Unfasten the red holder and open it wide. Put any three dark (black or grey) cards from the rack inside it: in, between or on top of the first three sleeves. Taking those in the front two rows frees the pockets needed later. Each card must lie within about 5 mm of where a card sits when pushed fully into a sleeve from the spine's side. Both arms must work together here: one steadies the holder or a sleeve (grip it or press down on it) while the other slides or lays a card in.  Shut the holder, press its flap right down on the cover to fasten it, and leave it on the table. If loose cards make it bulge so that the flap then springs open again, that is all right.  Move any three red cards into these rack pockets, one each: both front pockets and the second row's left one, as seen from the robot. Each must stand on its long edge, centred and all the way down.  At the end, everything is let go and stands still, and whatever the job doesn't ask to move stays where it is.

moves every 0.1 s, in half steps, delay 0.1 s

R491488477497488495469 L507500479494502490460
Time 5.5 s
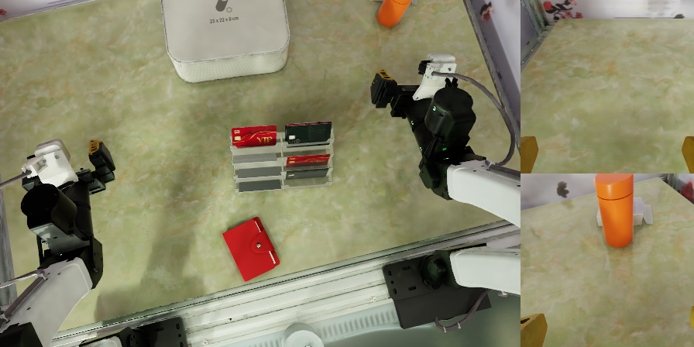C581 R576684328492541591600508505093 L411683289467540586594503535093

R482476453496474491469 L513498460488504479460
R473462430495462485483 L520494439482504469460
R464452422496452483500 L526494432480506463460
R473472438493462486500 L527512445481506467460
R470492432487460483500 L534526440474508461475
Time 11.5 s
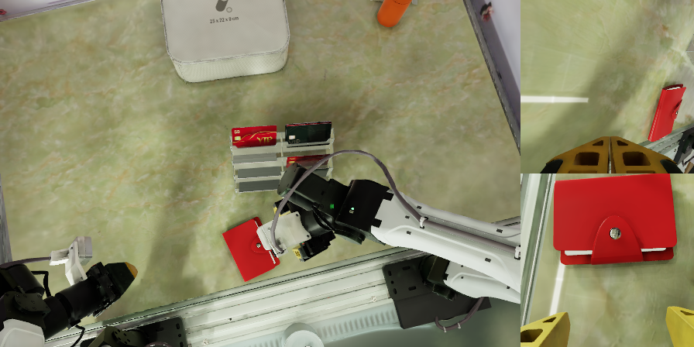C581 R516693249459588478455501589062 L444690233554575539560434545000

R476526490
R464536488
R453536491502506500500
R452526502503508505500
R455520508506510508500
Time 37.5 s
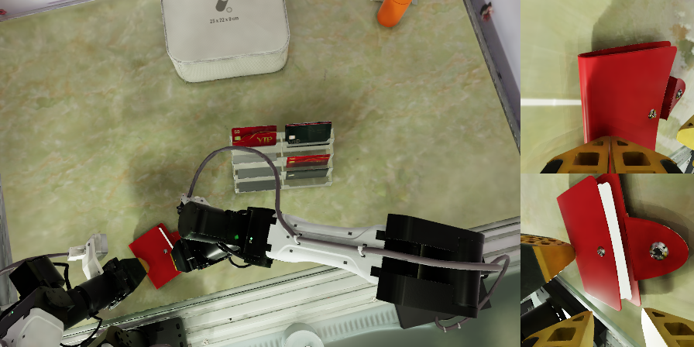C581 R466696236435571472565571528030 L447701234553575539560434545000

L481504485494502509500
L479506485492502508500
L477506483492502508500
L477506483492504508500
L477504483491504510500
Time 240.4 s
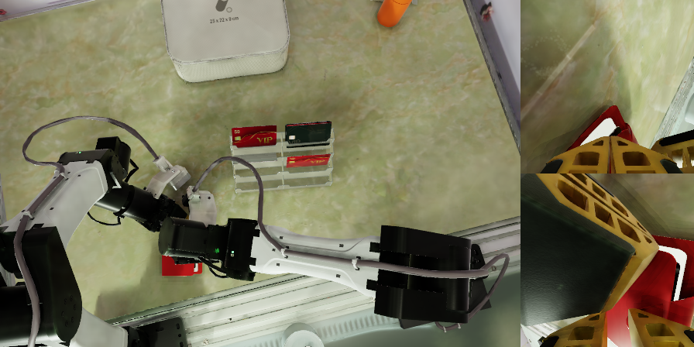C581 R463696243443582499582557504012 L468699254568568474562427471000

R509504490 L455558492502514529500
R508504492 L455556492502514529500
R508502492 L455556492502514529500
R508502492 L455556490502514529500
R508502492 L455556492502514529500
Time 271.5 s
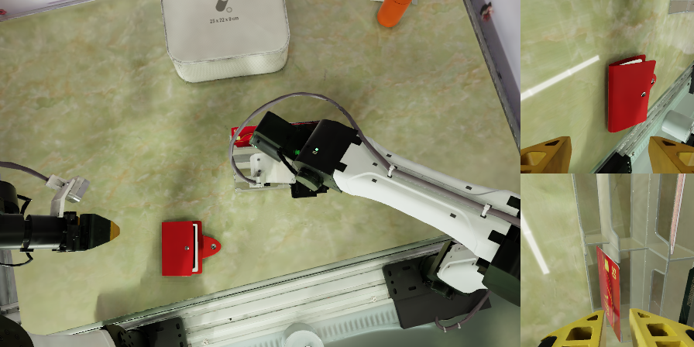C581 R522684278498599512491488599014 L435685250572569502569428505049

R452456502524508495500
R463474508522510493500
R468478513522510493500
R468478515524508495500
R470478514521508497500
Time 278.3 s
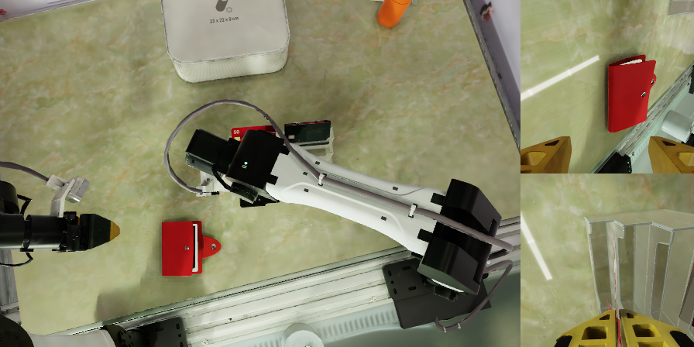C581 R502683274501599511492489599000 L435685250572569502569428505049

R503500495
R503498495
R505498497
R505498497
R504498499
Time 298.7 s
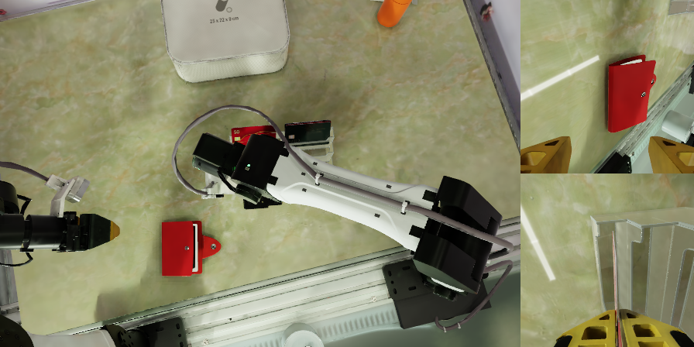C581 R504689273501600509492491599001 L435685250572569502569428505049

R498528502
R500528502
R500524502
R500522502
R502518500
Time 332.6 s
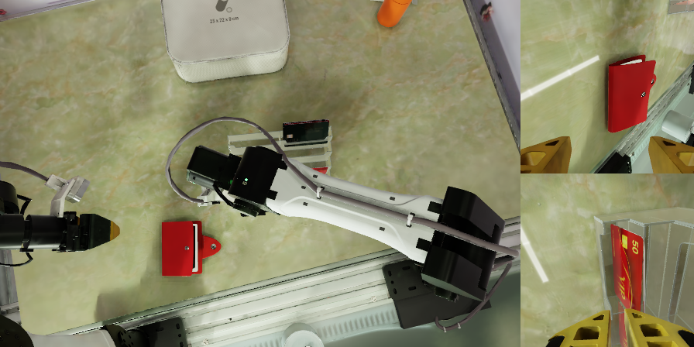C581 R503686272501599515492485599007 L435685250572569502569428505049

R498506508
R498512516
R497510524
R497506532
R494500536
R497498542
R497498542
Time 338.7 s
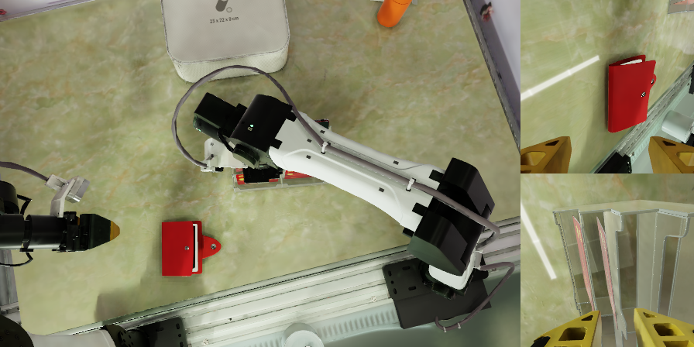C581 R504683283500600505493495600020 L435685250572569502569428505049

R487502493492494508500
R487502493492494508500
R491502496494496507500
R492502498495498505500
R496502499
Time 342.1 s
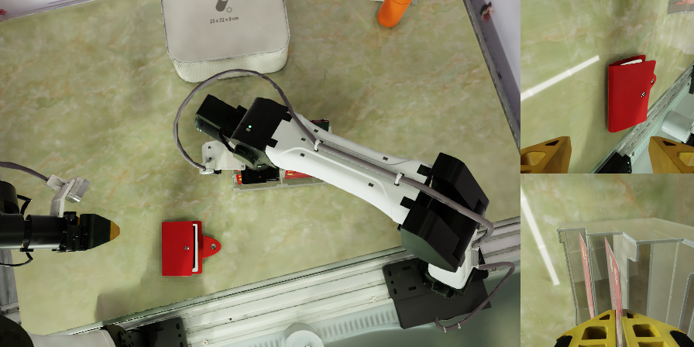C581 R502688282496600501490499600000 L435685250572569502569428505049

R503482495503506488500
R503484495502506490500
R504486493504506493500
R504486493503504495500
R501486494503504495500
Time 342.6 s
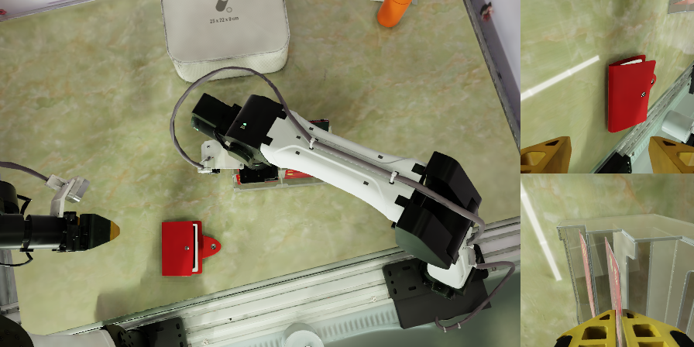C581 R502688282499600500492500600000 L435685250572569502569428505049

R501486494
R500490498
R504498499
hold
hold
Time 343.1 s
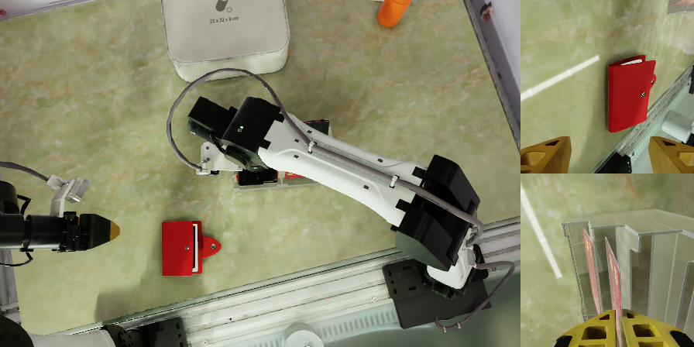C581 R502686281502600501493499600000 L435685250572569502569428505049

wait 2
R496502501
R494504501
R491506502
R492510500
R492510500
R494508501
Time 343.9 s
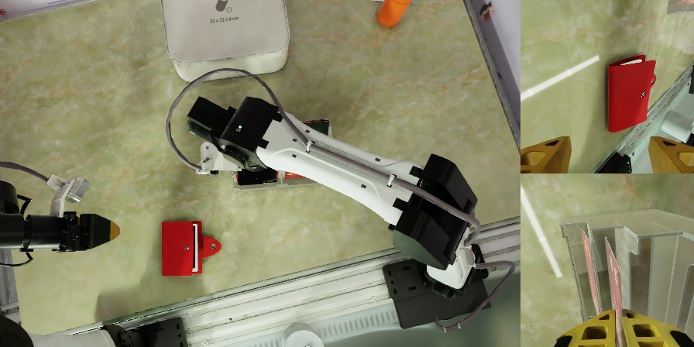C581 R502687281502600501493499600001 L435685250572569502569428505049

R494506501
R494504501
R494504501
R494506501
R494504501
R494504501
R496504501
R498504502
hold
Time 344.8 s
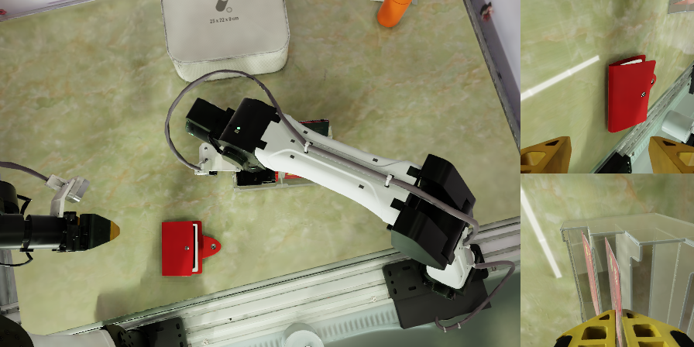C581 R501687281502600502493498600001 L435685250572569502569428505049

hold
R502502498
R504502499
R504502499
R504502499
R504502499
R504502499
R504502499
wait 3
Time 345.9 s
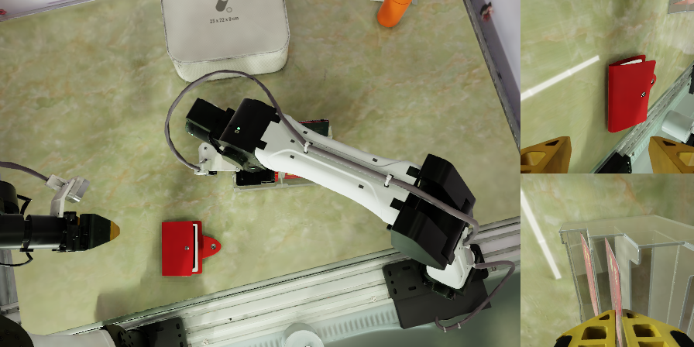C581 R501688281501600502493498600001 L435685250572569502569428505049

hold
R500502500
R500502498
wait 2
R500500500500500500514
R500502500500500500509
R500502500500500500506
hold
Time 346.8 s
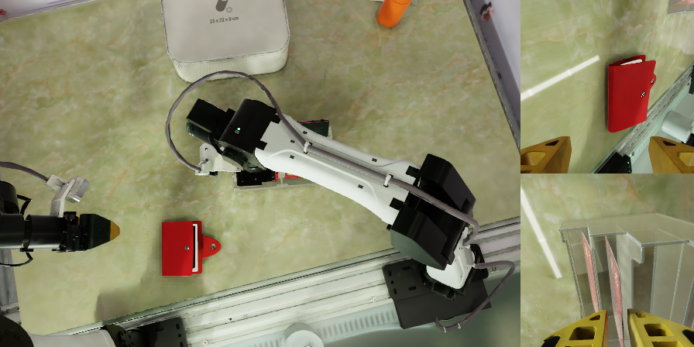C581 R501688281502600502493499600010 L435685250572569502569428505049

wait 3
R497498503
R498496508
R497494512
R497492514
R495490511
R494486509
R494472509
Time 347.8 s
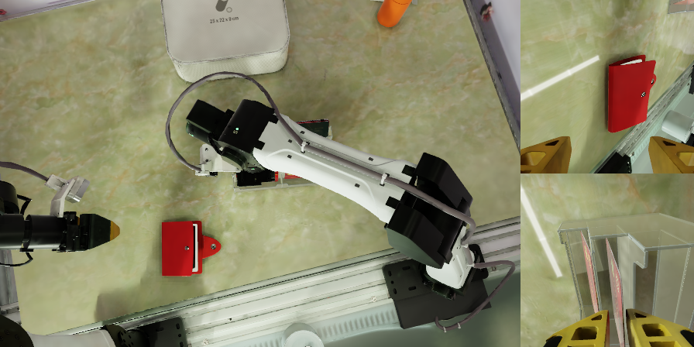C581 R501689281503600501493499600009 L435685250572569502569428505049

R496458509
R500446502503498503500
R508442494504500499500
R517436469517498498500
R519422453529500500500
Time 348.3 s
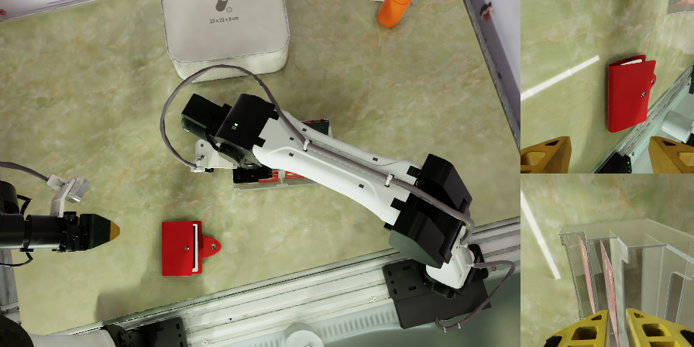C581 R500685282502600503493497600009 L435685250572569502569428505049

R518418438536500504540
R515420444535500508540
R514432464531504509522
R512448482527508508500
R510460492521508509500
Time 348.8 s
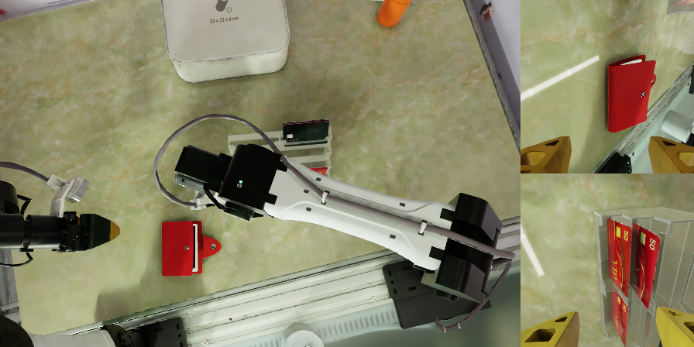C581 R502676271503598518488482598049 L435685250572569502569428505049

R508462492518506510500
R507458489518506510500
R505456489518504512500
R503456488516504512500
R507458489516504512500
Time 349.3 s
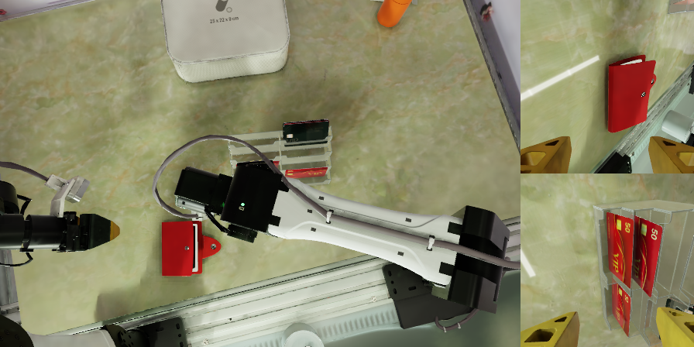C581 R503675268504597526490475596049 L435685250572569502569428505049

R506458491514504511500
R508462494512502511500
R504464499510502510500
R506466501508502510500
R503468503508502510500
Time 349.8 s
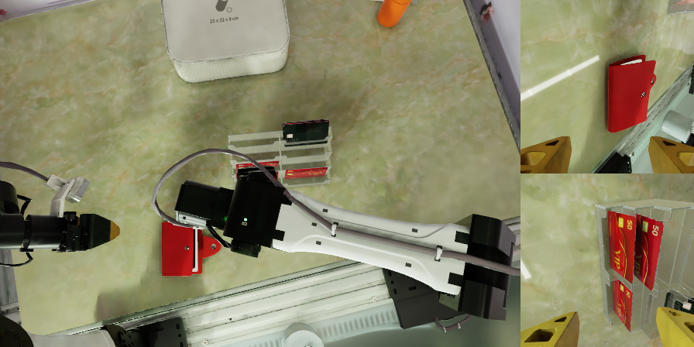C581 R503673266503596529490471595049 L435685250572569502569428505049

R503468503508502510500
R504468501508502510500
R502472500506502510500
R500480500505502507500
R500494502
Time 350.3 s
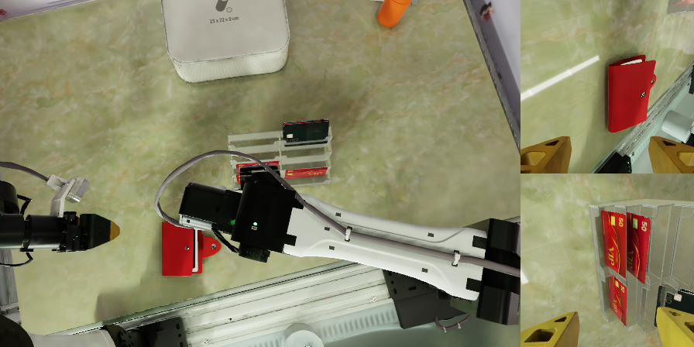C581 R504669266500595532492468594049 L435685250572569502569428505049

hold
R500506500
R498504500
hold
hold
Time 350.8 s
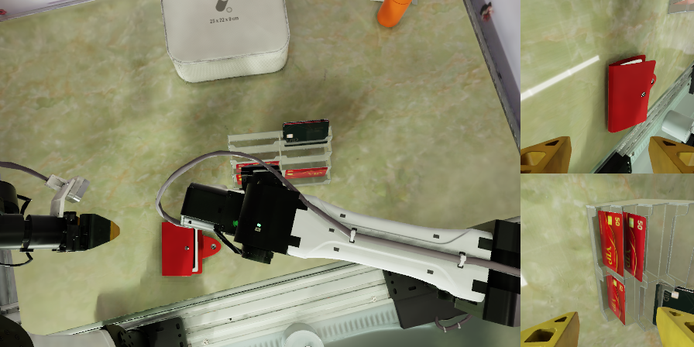C581 R504669266499594533493467594049 L435685250572569502569428505049

hold
hold
hold
hold
hold
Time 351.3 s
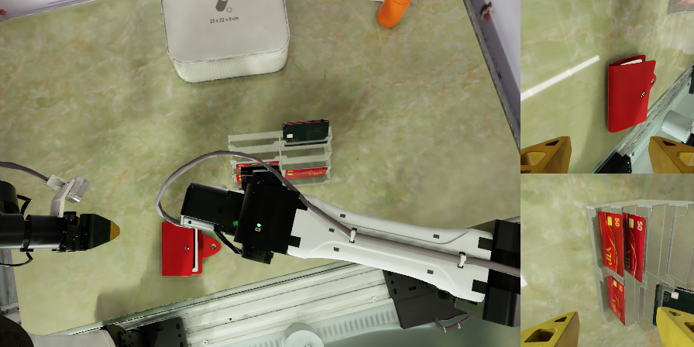C581 R504669266499594533493467594049 L435685250572569502569428505049

hold
hold
hold
hold
hold
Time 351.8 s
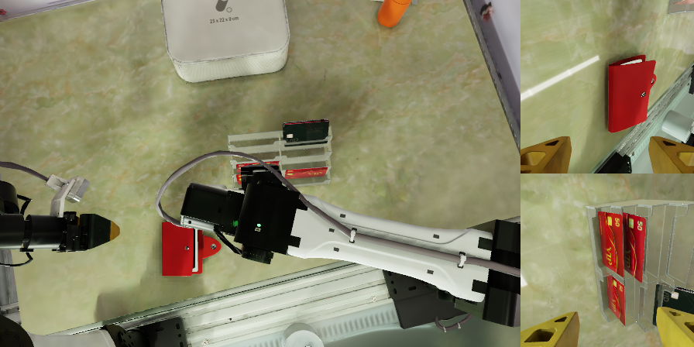C581 R504669266499594533493467594049 L435685250572569502569428505049

hold
hold
hold
hold
hold
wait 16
done
